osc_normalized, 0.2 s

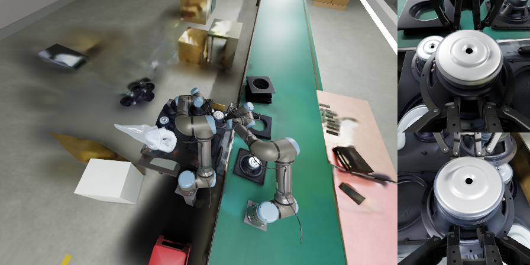R 666 187 140, 0 57 -82, 100 -2 -1, 32. L 668 313 144, -1 -58 -81, -100 2 0, 32. Camera -263 91 1304, 51 19 -84, 37 -93 1

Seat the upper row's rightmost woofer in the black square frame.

[-0.084, -0.004, -0.007, -0.002, -0.002, -0.010, 0.26, -0.079, -0.004, -0.007, 0.000, 0.000, 0.000, 0.26]
